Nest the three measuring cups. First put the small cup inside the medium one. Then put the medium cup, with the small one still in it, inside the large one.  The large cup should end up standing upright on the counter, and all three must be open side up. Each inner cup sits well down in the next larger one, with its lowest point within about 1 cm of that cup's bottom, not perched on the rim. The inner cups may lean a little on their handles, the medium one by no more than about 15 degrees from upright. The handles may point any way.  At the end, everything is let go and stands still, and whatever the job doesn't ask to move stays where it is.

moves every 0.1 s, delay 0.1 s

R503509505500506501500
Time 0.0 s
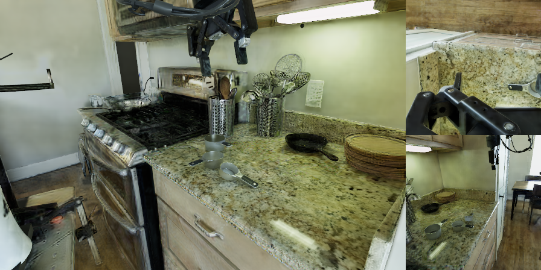C520 R509510354513597477435526572088e389428328

R506517511501512502500
R509527518502519504500
R513533524502523505500
R517536526503525505500
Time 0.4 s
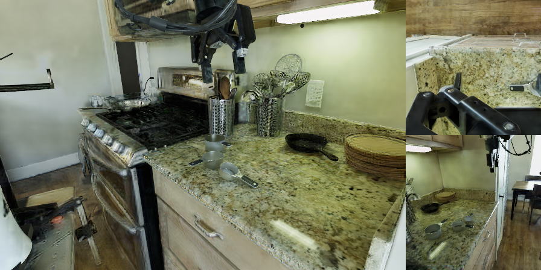C520 R509516357508597477445523580088e394428330

R519536527503526505500
R520535527503527505500
R520534527503528505500
R520534527503528505500
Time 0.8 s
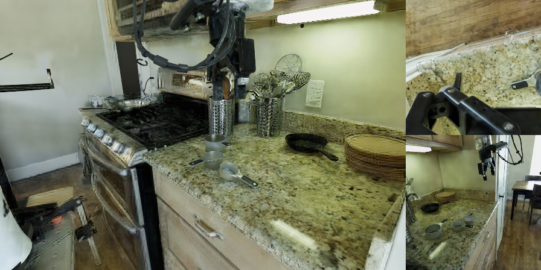C520 R513528364498598480465518592088e406429336

R519534527504528505500
R519534527504528505500
R519534527504527504500
R520534527504527503500
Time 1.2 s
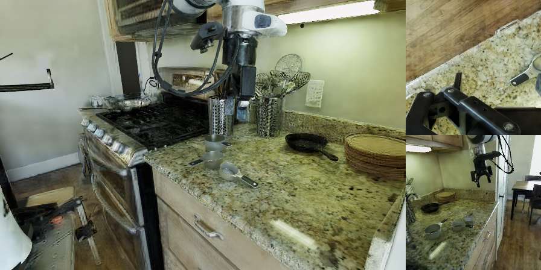C520 R516539371488598485490513599088e417433341

R521534527505527503500
R521535527505528502500
R521535526506528502500
R522535526506528501500
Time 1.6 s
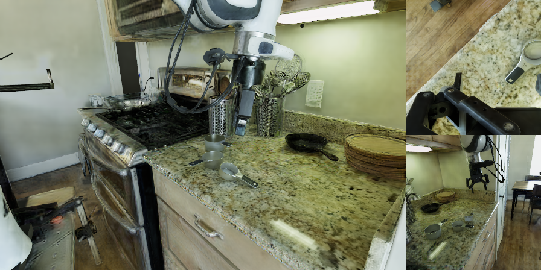C520 R520550379483598494515509599088e427437345

R521535525506527501500
R518524518504520501500
R516521516503519501500
R516518516503518500500
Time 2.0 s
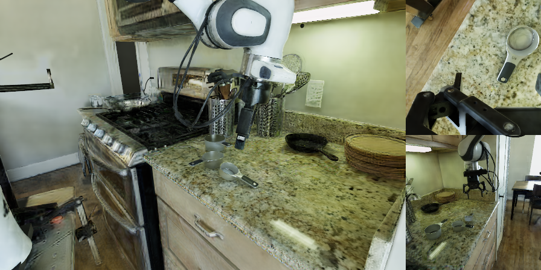C520 R523559385481598502535505594088e433441348

R515517516503517500500
R513514512503514500500
R511512511503512500500
R511510510502511499500
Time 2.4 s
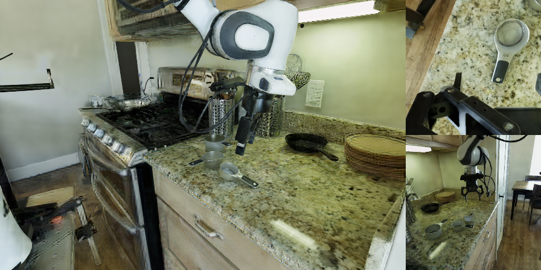C520 R525564388481598507547503588088e437444349

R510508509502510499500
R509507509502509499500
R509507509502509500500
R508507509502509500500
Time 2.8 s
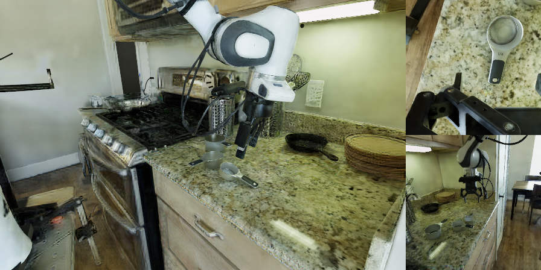C520 R527567390482598510553501585088e438445350

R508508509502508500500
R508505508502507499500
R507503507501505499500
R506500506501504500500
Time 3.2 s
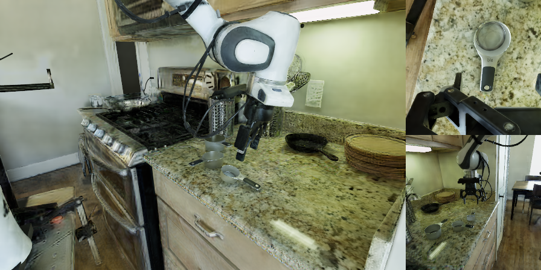C520 R528569391483598512557500582088e439446350

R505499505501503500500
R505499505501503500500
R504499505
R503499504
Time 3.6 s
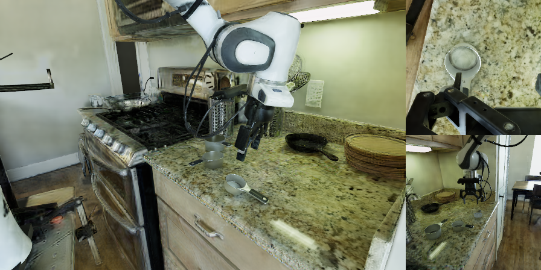C520 R528569392483598512558500581088e440446350

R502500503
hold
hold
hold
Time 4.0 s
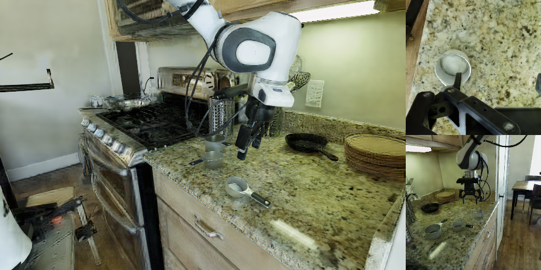C520 R529569392483598513559500581088e440447351

hold
hold
R501502488500500500472
R502504478500500500472
R503507466500500500474
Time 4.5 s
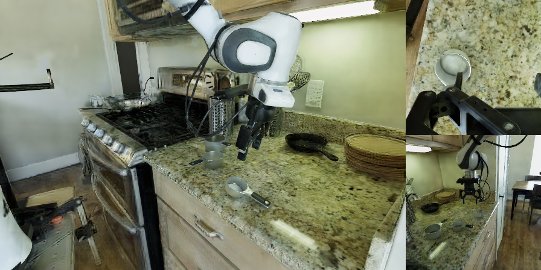C520 R529569391483598513560500580077e440447350

R503509461500499500483
R501510461500497500493
R500509467500497499500
R498506477500496499500
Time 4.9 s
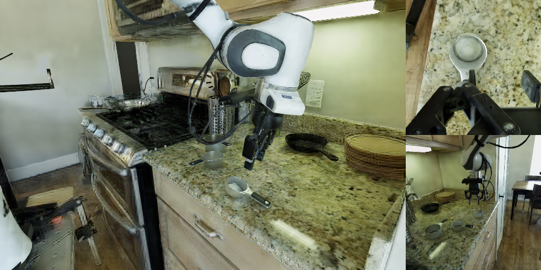C520 R531571381482598513562501579060e442447348

R498505482500496499500
R497504484501496499500
R498504484501496499500
R498504484500497499500
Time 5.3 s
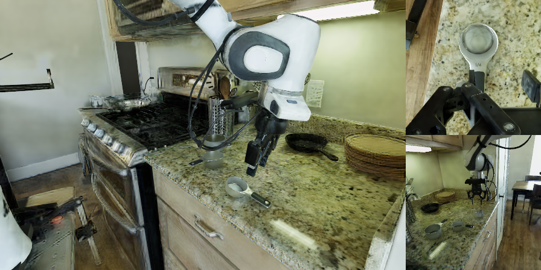C520 R532572377482598513561501579060e442447346

R498504485500497499500
R498504486500497499500
R498504486501496499500
R498504487501496498500
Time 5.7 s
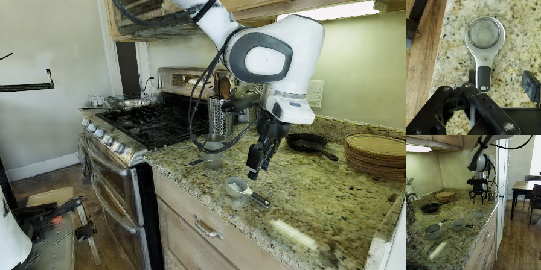C520 R532573374482598513562501579060e442447346

R497503490501496498500
R496502493501497499500
R496501495500497499500
R496500496500497499500
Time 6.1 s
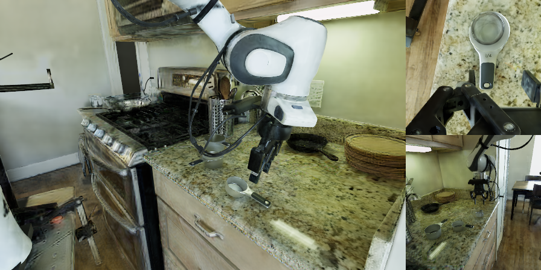C520 R532574372483598513561500579060e443447345

R496500496500497499500
R496500496500497499500
R496499497
R497498499
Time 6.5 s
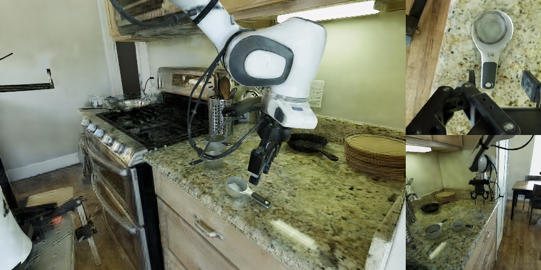C520 R532575371483598513559500580060e442447345

R497497501
R498496502
R499497501
hold
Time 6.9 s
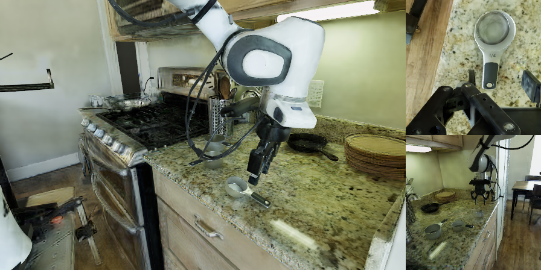C520 R531574371483598512559500581060e442447345

hold
hold
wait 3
R501509501500500500492
R501517501500501500492
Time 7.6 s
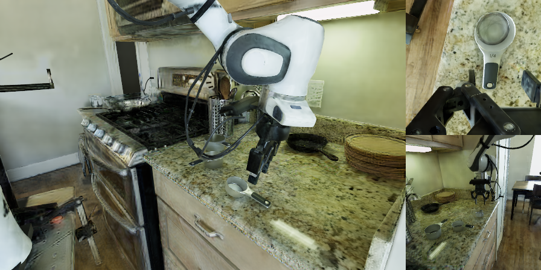C520 R531574371483598512559500581059e442447345

R501530502500501500494
R501540502
R502541502
R502539502
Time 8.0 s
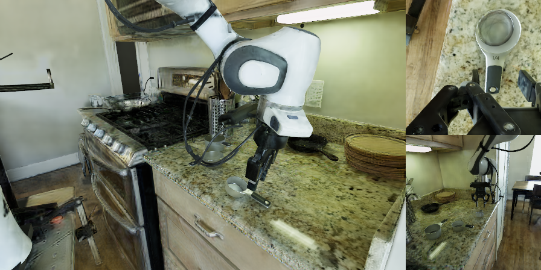C520 R530581371484598512560500580052e444448346

R503529503
R503520503
R503511504
R504506504
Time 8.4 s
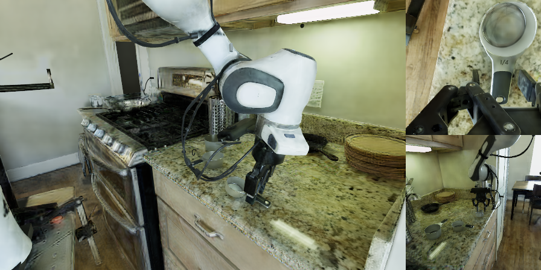C520 R530588370483598512560500580052e447451347

R504504504
R504504504
R503504504
R503504504
R503504503501500500460
R503504502501500500460
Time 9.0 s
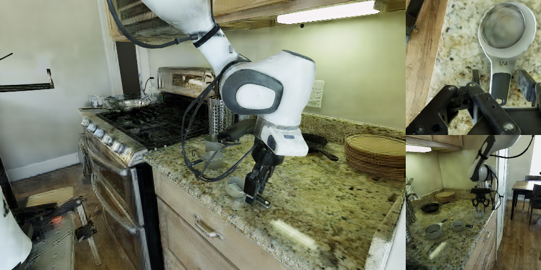C520 R530589371484598512560500580050e447452347

R504503500501500500460
R504501499500500501460
R503500499500500501469
R501500499500500501475
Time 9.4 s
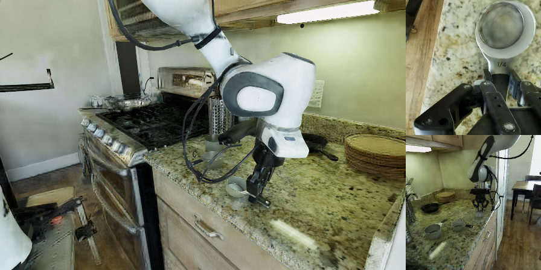C520 R531589371484598513560499580026e448452347

R499499499500500501475
R497499499500500501475
R497499499
R497499499
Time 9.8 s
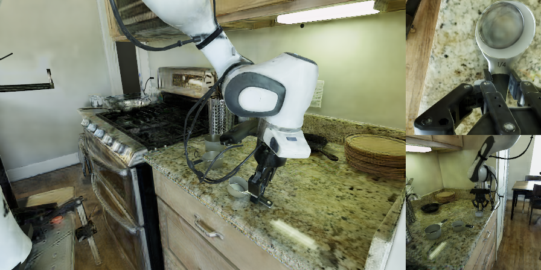C520 R531589371484598513560499580026e448453347

R497499499
R497499499
R497491500
R498482500
R498463503497502497490
R497445507494505493490
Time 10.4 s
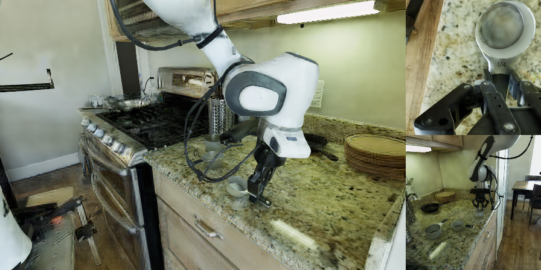C520 R531588372483598513560499580026e446451347

R491437521491509489490
R481437536488511488490
R474453544488512488490
R473471546489511488490
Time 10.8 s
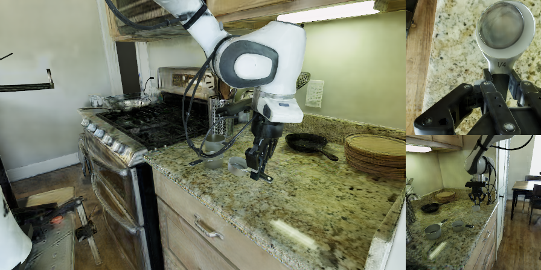C520 R530572381492600505565501576026e438445349

R477485542490511488490
R481494539491511488490
R484497538491511488490
R486496539492510488490
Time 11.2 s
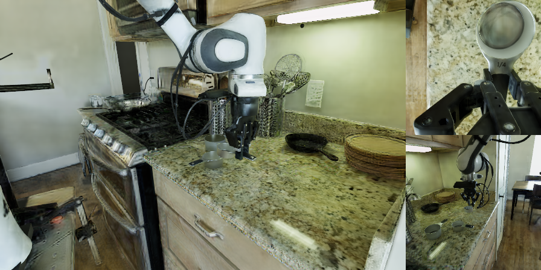C520 R524569395500600495571503570026e431442354

R487495540492509488490
R489496538493509489490
R492496534494508490490
R496497528495507491490
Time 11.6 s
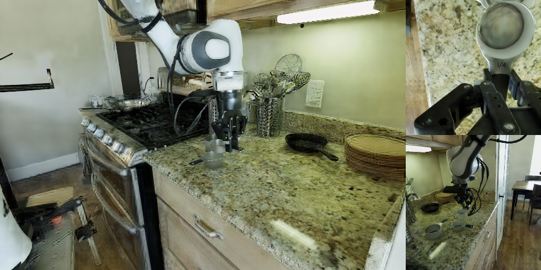C520 R518568406507599487576503565026e428442359

R500497521496506492490
R502498516496505494490
R502498514496505495490
R501497513496504495490
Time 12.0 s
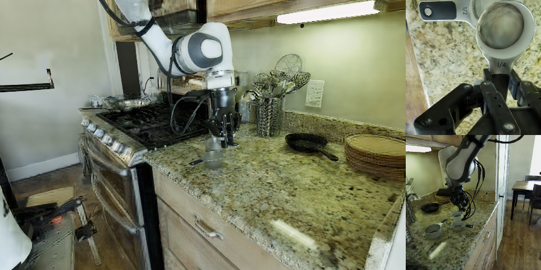C520 R517569411511598484578502562026e427443362

R501497513496504495490
R500497513497503495490
R500497513497503496490
R500497512497503496490
